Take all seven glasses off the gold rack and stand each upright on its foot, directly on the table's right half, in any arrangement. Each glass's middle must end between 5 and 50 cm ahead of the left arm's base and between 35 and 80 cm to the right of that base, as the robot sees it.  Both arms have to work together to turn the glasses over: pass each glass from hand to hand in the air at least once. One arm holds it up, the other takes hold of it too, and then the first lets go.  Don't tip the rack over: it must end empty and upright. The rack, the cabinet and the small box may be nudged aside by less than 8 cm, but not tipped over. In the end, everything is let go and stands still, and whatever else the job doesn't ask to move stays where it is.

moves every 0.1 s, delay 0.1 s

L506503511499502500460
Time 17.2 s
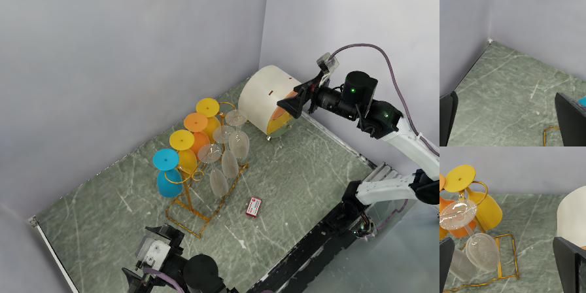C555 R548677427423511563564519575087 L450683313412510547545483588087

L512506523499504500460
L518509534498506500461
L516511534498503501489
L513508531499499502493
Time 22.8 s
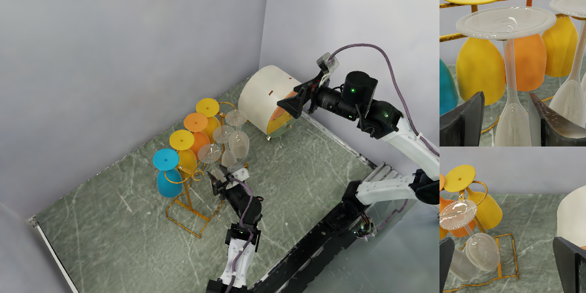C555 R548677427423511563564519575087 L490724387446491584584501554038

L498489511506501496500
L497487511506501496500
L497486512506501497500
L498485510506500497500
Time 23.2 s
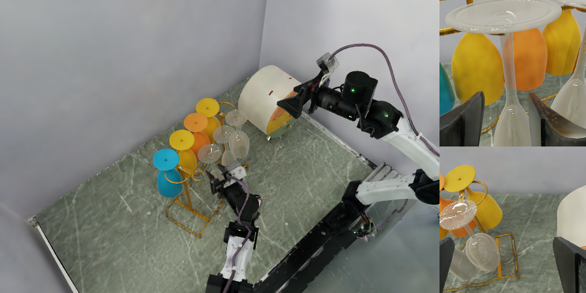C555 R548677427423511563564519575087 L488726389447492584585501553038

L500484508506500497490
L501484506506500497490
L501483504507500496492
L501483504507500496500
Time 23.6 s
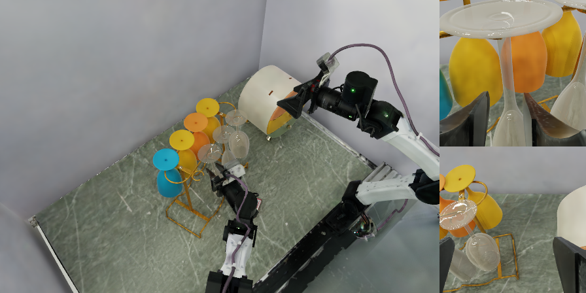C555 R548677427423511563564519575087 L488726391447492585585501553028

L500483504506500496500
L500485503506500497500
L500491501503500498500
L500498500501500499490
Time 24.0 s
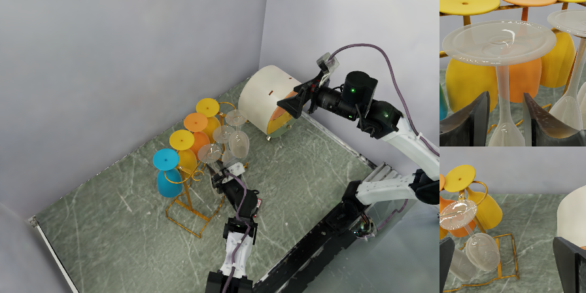C555 R548677427423511563564519575087 L488722392447489584585496553028

L500501500500500500490
L500501500500500500492
hold
hold
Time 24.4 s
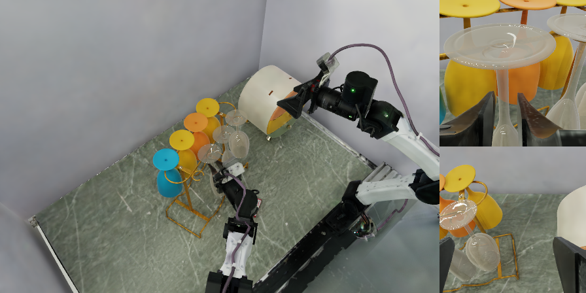C555 R548677427423511563564519575087 L489722392447489584585495553018

hold
L500501500499499500481
L500501499499499501482
L500501499499499500489
L500501500499500501492
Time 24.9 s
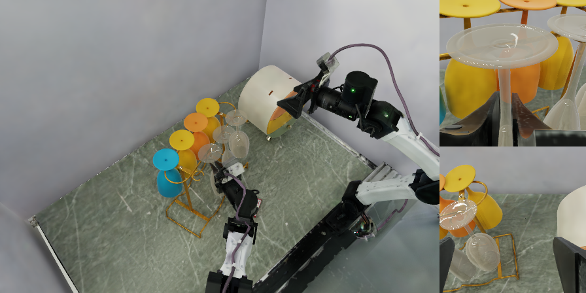C555 R548677427423511563564519575087 L489722392447489584585495553009

L500501500499500501492
L500501500499500501492
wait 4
R500500500498499501500 L501496499
R501500500495498503500 L501491497
R502499500491497505500 L504488495
R503499499487496507500 L507485492
R502498496484494508500 L512484488
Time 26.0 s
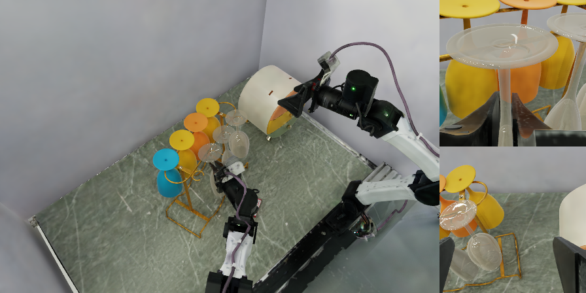C555 R548677429422511562563523574087 L488722392447490584585496553009

R501495494482492510500 L516483484
R500493493481492511500 L525478482504500497492
R500490492481491512500 L529477480505500496492
R500488491481491512493 L528471485508499489492
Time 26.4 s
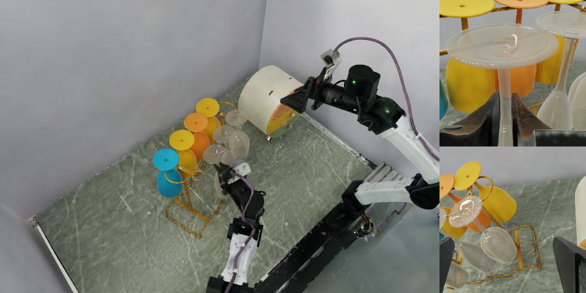C555 R550680430420516557558540571087 L493720389447490584585497553009

R500487491481491513493 L524464491512499483492
R500487491481491513494 L517460496515498477492
R500487491481491513500 L515462499516499474492
R500487492482491512500 L514468503515500473492
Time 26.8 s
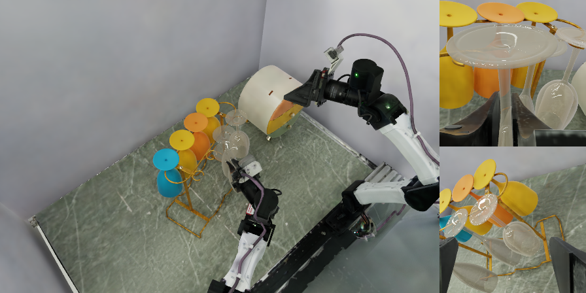C555 R551680430415517551550558564081 L502711389445489583583481552009

R500487493482492512500 L514472507515501472492
R500486494482492512500 L511475512515501472492
R500484494482493513500 L510480517514501473492
R500484495482493513500 L508485522513502473492
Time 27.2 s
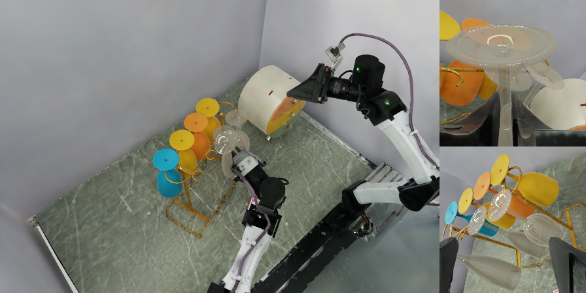C555 R552680431412518544541574553080 L506699393442490581575453547009

R500483496483493513500 L505486524513502474492
R500484498483494513500 L501485526514502473492
R500486499483494513500 L498484528515501472492
R500488499483494512500 L496484529515501472492
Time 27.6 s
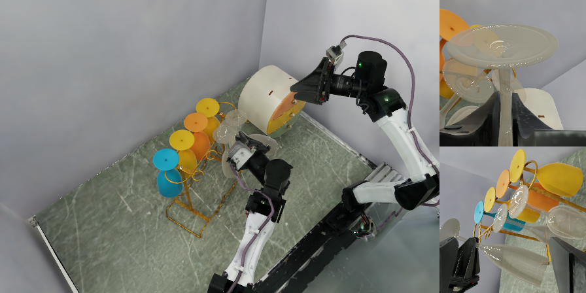C555 R552679431409515538531586540080 L510692401441493581562431538009

R500491500482493512500 L498485528515502473492
R500495501481493511500 L500487527515502474492
R500497502481494511500 L501488526515503474492
R499497500487495508500 L502493518511503480492
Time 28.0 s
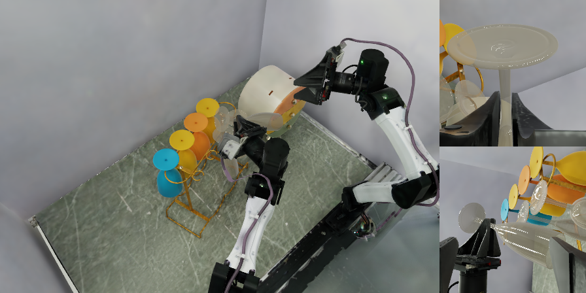C555 R553678431406511532520595525080 L510684410439495579542414527009

R500495499488495508500 L501494516510503481492
R500494500490496508500 L501494514509502483492
R501496502489496507500 L501491515510502483492
R500498502492497505500 L500494511508501486492
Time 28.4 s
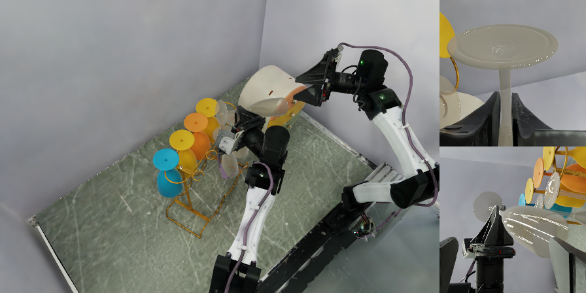C555 R553678431404508528512598513080 L511680416440498580527405518009

R500497501493497505500 L500497509507501488492
R500498501494497505500 L500497508506501489492
R501500502493498504500 L499494508507501489492
R501499502493498504500 L499494508507501489492
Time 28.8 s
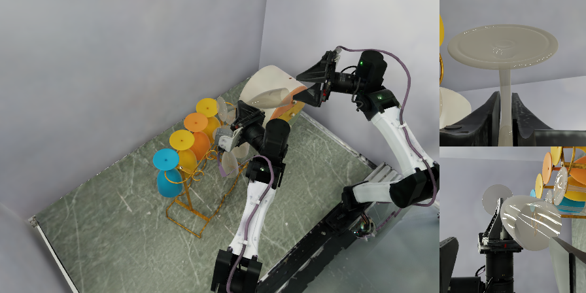C555 R552678431403506525507600506080 L512679419440499580517402512009

R501498502494498504500 L498494507506501489492
R501499502494498504500 L498495506505501491492
R501499503494498504500 L499495505505501492492
R500499502495499503500 L499497503503500494492
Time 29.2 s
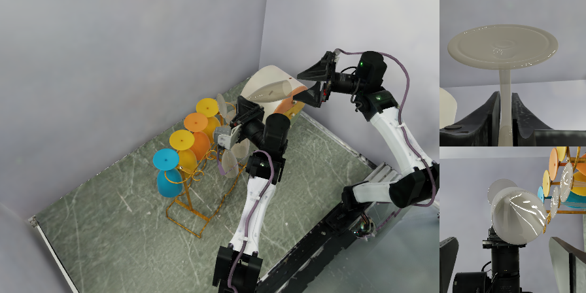C555 R553678431403504523504600499080 L512677422440500580510401507009

R500499502497499502500 L499498502502500495492
L498498501502500496492
R500501502 L498498499502500497492
R500502502 L498498499
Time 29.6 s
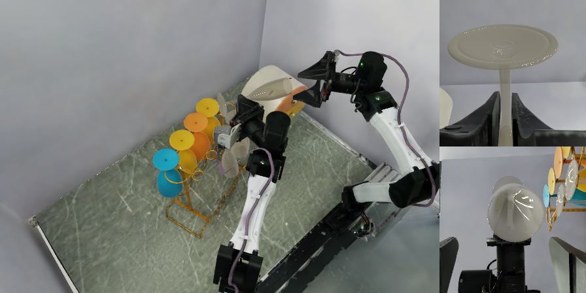C555 R553677431403503522502600496080 L513676423440501580507400506009

R500502502 L498498499
R500502502 L498498499
L498498499
L499498499
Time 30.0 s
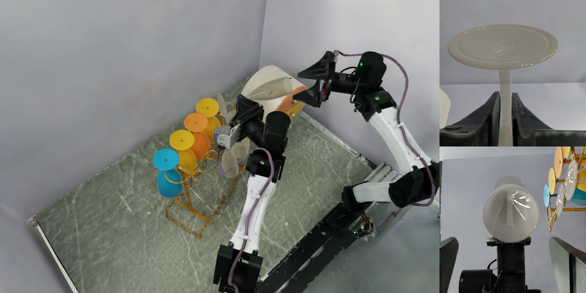C555 R553677431403503522502600496080 L512676423440501580505400505009

hold
L500498499
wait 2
R492502501 L500498499
R483504502
R475504502 L499499499
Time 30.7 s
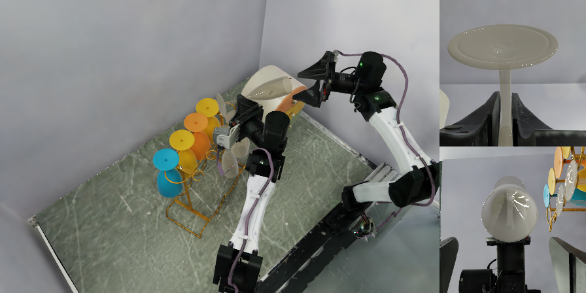C555 R552678431402503522502600496080 L512676423440501580505400505009

R473504502500500500500
R480501504 L500498499
R484499505501503501500
R487497505501504501500
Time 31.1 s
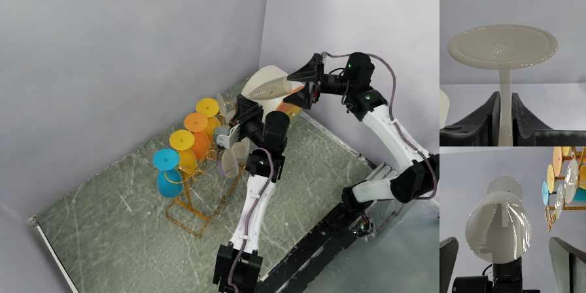C555 R545680431402504518503600495080 L512676423440501580505400505009

R486497503501503501500
R488497503501503501500
R489496503501503501500
R490495503502503501500
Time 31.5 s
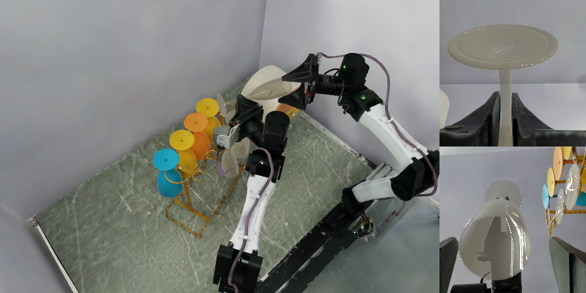C555 R541680431402504518503600495080 L512676423440501580505400505009

R489495502502503501500
R490494502502503501500
R493493502502503501488
R496493502502503501488
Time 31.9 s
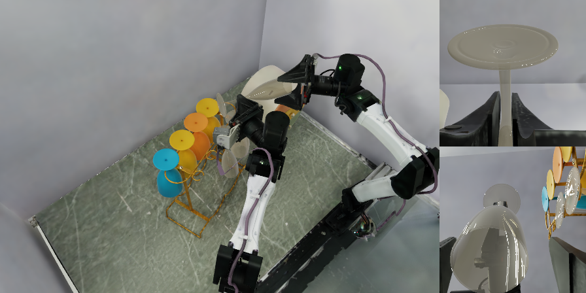C555 R539681431402504519503600494079 L512676423440501580505400505009

R498492502502503501491
R498492501502502501500
R498492501502502501500
R498492500 L500498499
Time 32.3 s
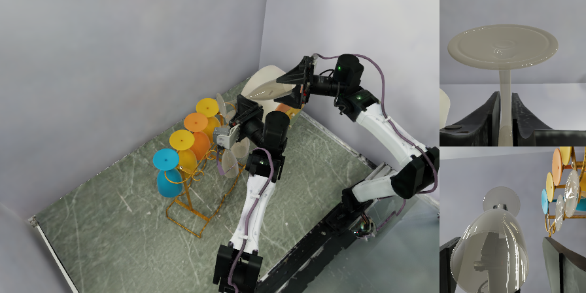C555 R538681432402504520503600494069 L512676423440501580505400505009

R499492500502501501491 L500498499
R500492499502501501491
R501494499502500501493
R501497499
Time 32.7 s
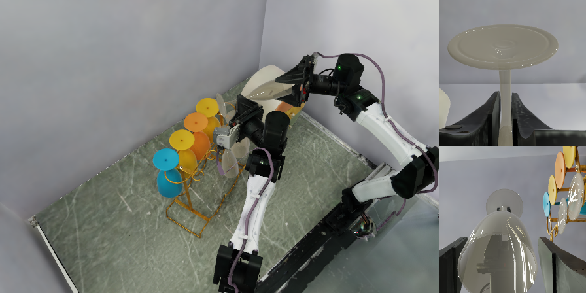C555 R538680432402503521502600495060 L512676423440501580505400505009

hold
hold
R501499499500500500478
R500499499500500500478
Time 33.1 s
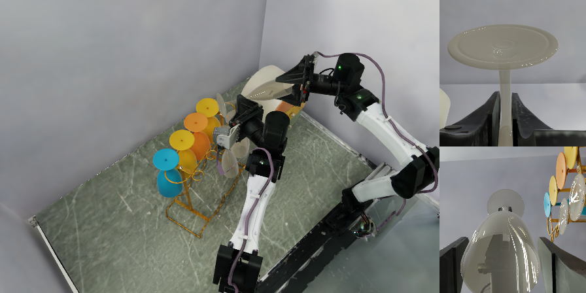C555 R538679432402503521502600496057 L512676423440501580505400505009

R500500499500500500485
R501500499500500500486
R501500499500500500486
R500500499500500500486
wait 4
L500499499500500500530
L500499499500500500530
L500499499500500500527
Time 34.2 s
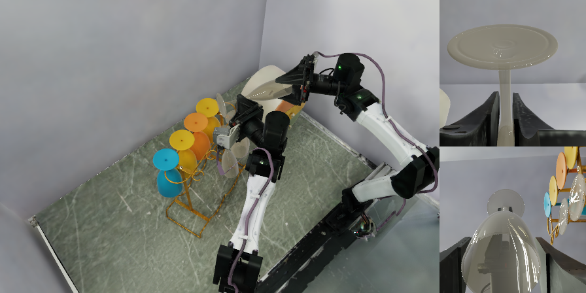C555 R538679432402503521502600496053 L512676422440501580505400505023

L500503501
L501508503
L501510504497500501500
L501510504497500501500
